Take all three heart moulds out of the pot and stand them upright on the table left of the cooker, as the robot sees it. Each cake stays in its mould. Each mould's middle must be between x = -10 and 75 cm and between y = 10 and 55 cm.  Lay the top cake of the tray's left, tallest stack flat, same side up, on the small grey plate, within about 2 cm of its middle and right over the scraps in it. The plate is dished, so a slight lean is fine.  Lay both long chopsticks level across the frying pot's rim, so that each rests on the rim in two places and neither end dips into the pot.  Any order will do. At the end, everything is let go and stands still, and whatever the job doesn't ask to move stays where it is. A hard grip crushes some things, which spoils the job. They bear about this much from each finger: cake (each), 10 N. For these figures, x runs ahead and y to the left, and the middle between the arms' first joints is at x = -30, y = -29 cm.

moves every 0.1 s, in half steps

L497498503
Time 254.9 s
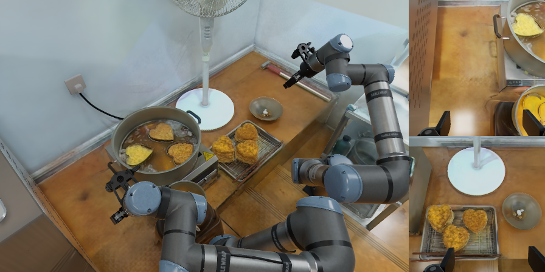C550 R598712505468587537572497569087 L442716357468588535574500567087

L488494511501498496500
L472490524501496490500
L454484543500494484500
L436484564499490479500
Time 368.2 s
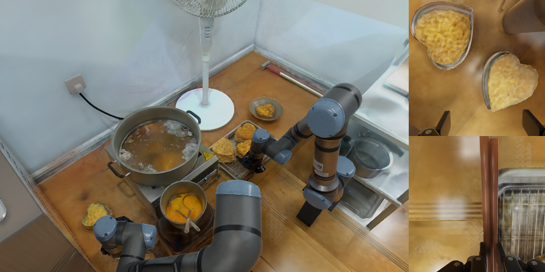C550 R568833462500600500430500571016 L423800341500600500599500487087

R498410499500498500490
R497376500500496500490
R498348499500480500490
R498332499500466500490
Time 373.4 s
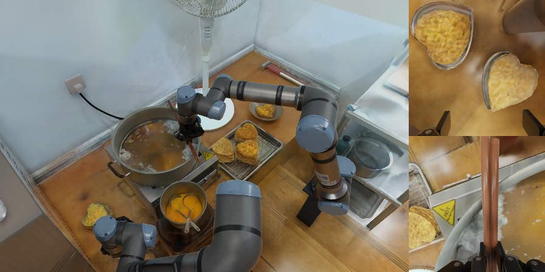C550 R484766462499600503407501463016 L423800341500600500599500487087

R500506500
hold
R500502500499502502514
R500502500499502502514
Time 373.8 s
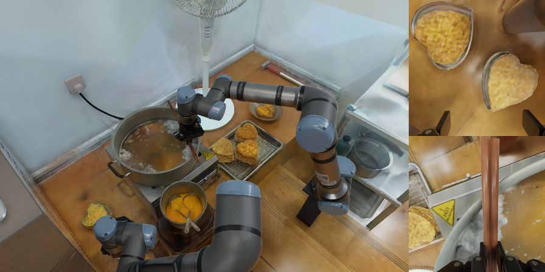C550 R484766462499600503407500463016 L423800341500600500599500487087

R500502500500502500514
R500502500498500499514
R500502500500500500511
hold
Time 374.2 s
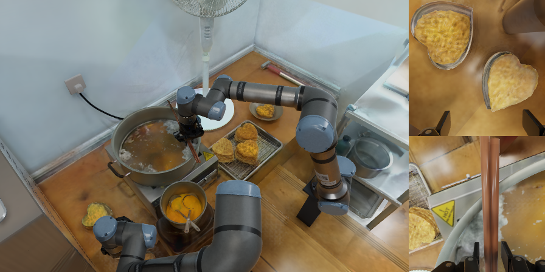C550 R484766462499600503407500463030 L423800341500600500599500487087

hold
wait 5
R500468500
R500440500
R500396500500500500540
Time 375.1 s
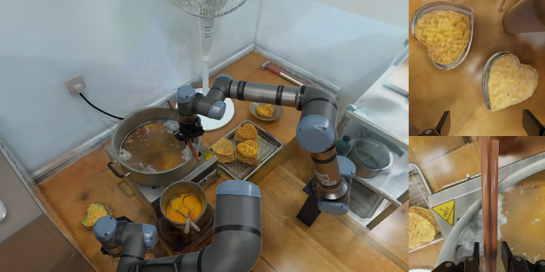C550 R484764462499600503407500463030 L423800341500600500599500487087

R500362500500500500540
R502338501500500500540
R503322500500500500540
R503360500500500500540
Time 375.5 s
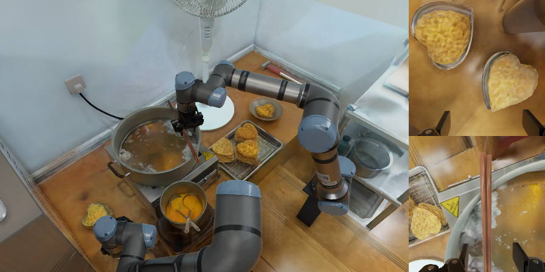C550 R484749462499600503407500463057 L423800341500600500599500487087

R503402500500500500530
R503444500498500499517
R500474500498500499518
R500490500498500499509
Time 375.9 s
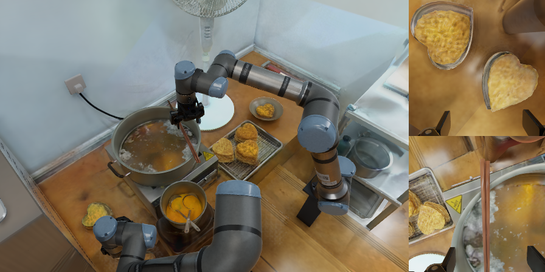C550 R484737462499600503407500463085 L423800341500600500599500487087

hold
hold
R500506500
R500506500
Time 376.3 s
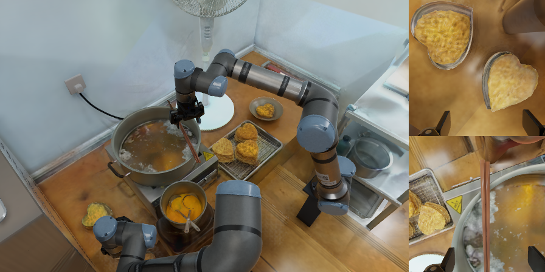C550 R484736462499600502407500463087 L423800341500600500599500487087

R500504500
hold
hold
hold
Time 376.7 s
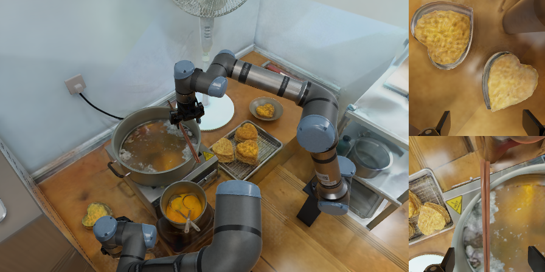C550 R484736462499600502407500463087 L423800341500600500599500487087

hold
hold
hold
hold
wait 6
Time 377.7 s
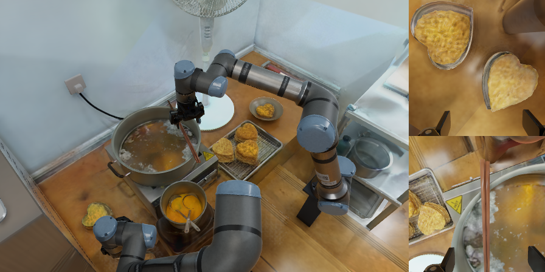C550 R484736462499600502407500463087 L423800341500600500599500487087

hold
hold
hold
hold
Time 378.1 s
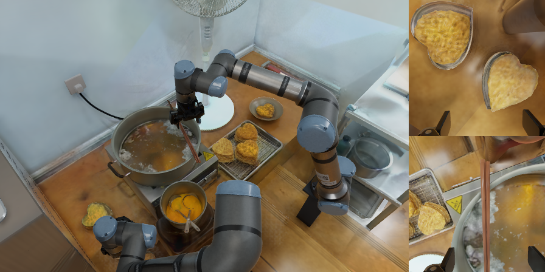C550 R484736462499600502407500463087 L423800341500600500599500487087

done
